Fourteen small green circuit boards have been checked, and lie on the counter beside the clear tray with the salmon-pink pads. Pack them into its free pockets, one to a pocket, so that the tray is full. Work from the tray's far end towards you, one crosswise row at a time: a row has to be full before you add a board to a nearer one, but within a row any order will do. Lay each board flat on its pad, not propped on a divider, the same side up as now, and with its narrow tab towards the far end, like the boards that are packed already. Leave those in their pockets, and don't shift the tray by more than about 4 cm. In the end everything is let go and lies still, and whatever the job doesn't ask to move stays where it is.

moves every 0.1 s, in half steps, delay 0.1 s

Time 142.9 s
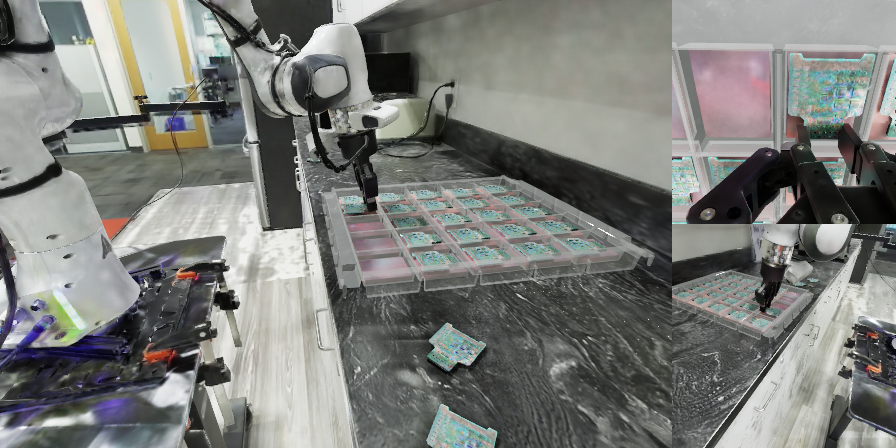C527 R516576416519598502488500599029e427437372

R513512506
R513510506
R513510506
R513510506
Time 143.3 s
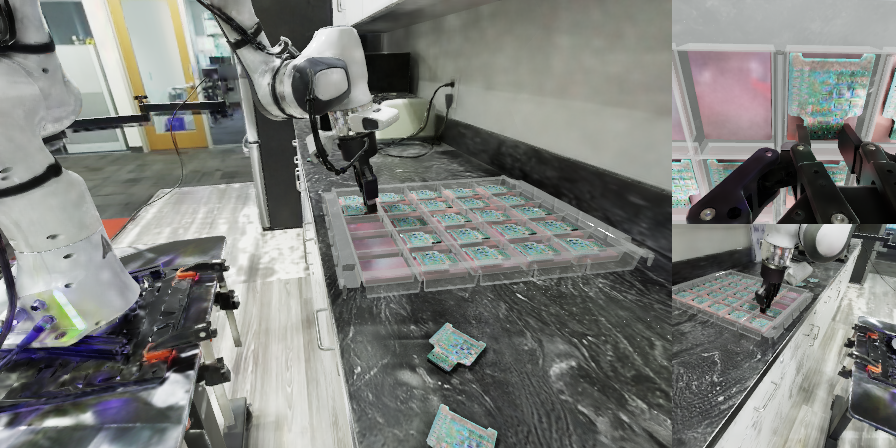C527 R516576416520598502487501599029e428438372

R511508505
R507506504499502502514
R503502502499500502507
R500498500499500502507
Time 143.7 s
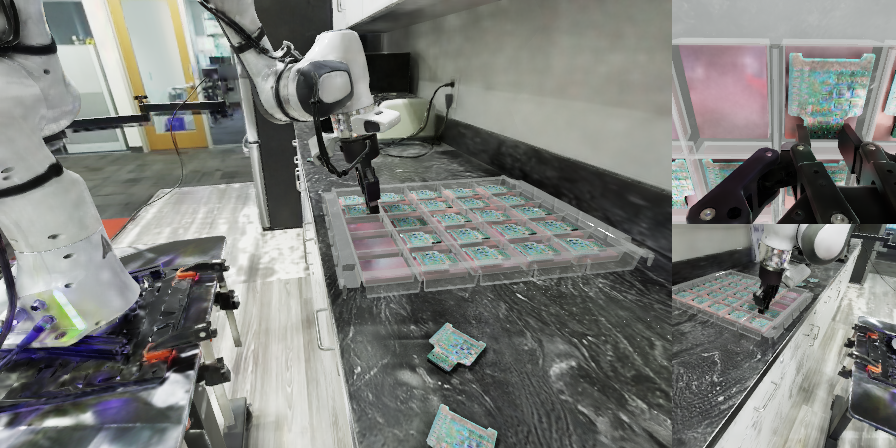C527 R518578417520598502488501599032e430438373

R499496497
R495476497
R493456496
R493442496
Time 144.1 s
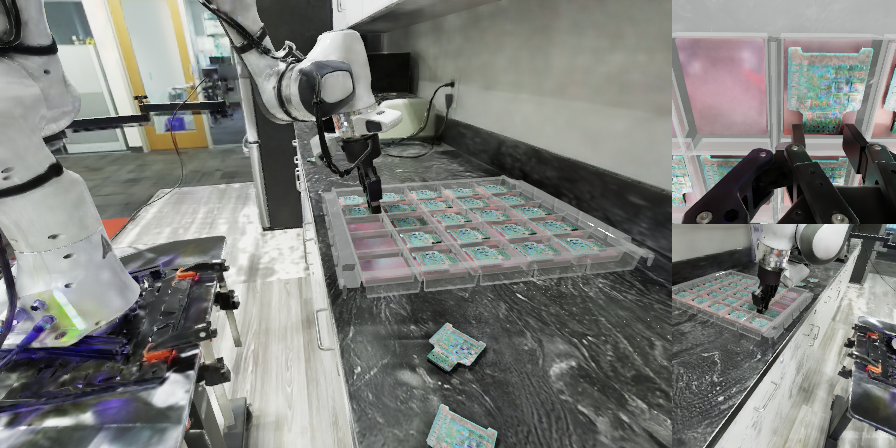C527 R518577417520598501488501599036e430439373

R492428497
R486436510500486500519
R475450524499474502519
R459468559499448502517
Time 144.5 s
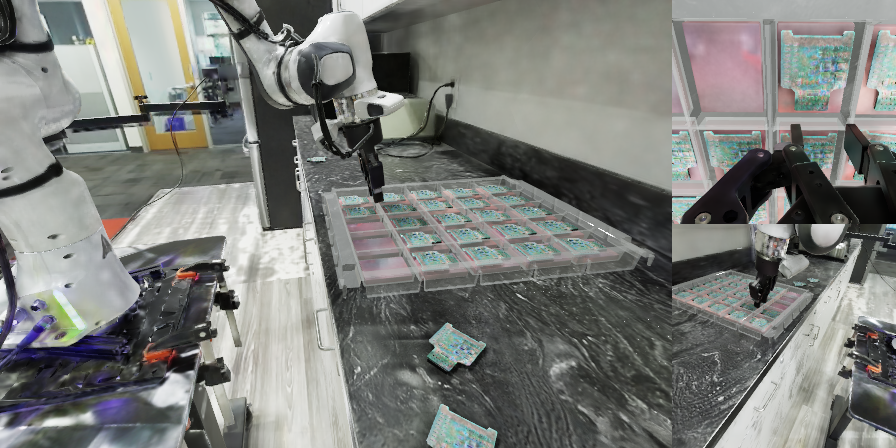C527 R519570419521598502487501599043e426437372

R446482589499428502507
R433488624497406501500
R429492645498390499500
R429494659499380497500
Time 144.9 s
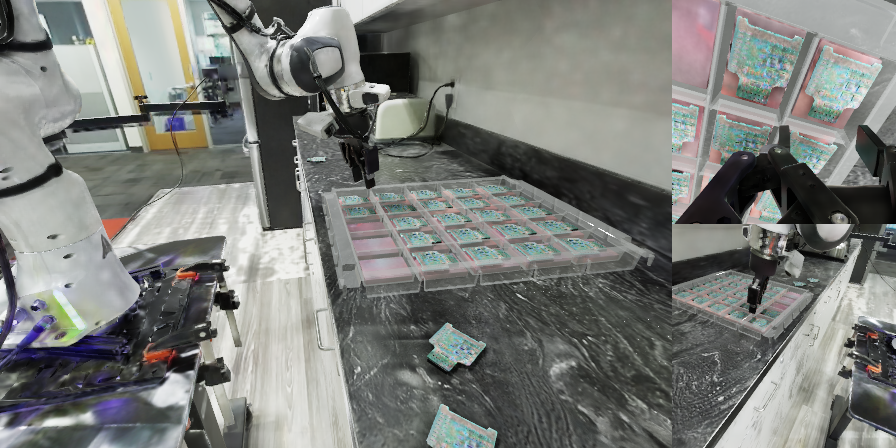C527 R511567438519598509446503584055e424436375

R433498667501376498500
R441502670504374498500
R444504669504374501500
R446504673504374501500
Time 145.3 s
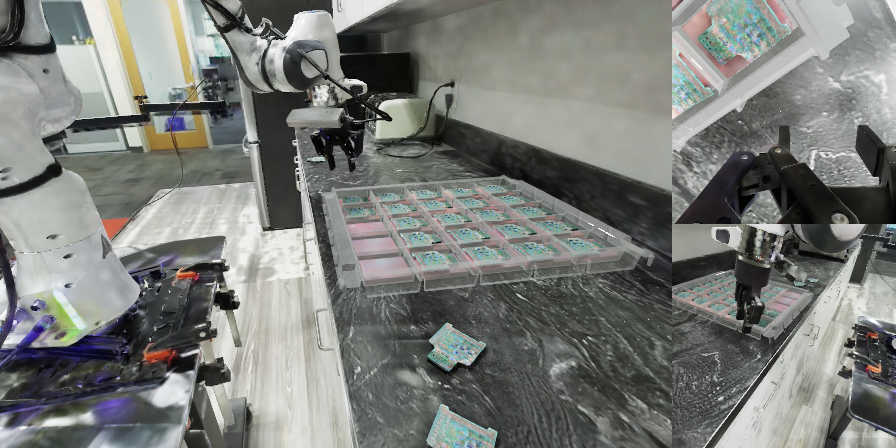C527 R499566464513597518407506536055e428439378

R447504676506374502500
R449504679506372502500
R451504681506372502500
R450504685508372503500
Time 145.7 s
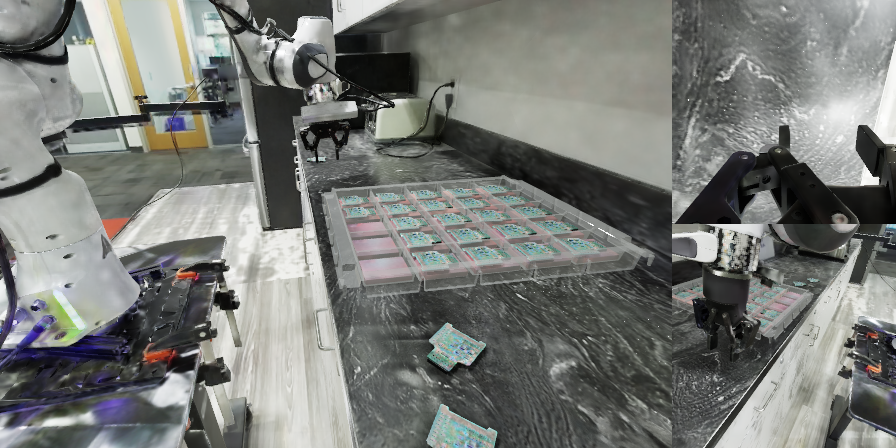C527 R490566486502597522402506481055e437446382

R448504688509372504500
R447506693510372507500e566644611
R447510693509372508500e541664637
R456516672509388508500
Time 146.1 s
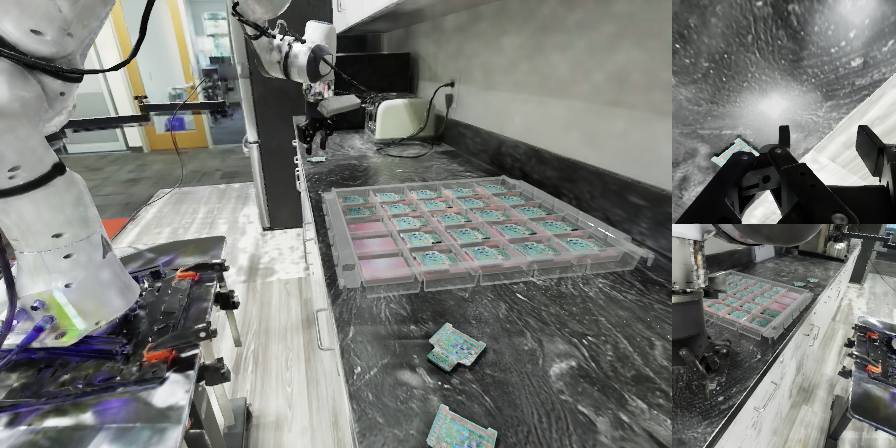C527 R480566511488597520434506426055e447462394

R465520652509404508500
R479526620509424508500
R489526596509438508500
R498524568507456507500
